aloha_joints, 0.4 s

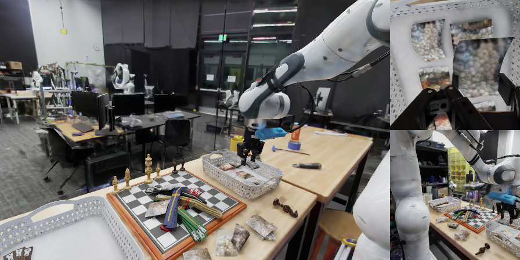R joints -14 -6 -11 -136 0 133 -11, 448 -208 118, 2 -1 -100, 23 97 0, 48. Camera 58 498 443, 70 -67 -24, -68 -73 6
[-0.250, -0.101, -0.185, -2.372, 0.005, 2.316, -0.199, 0.58]

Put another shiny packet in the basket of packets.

[-0.313, 0.069, -0.278, -2.369, 0.073, 2.453, -0.538, 0.10]
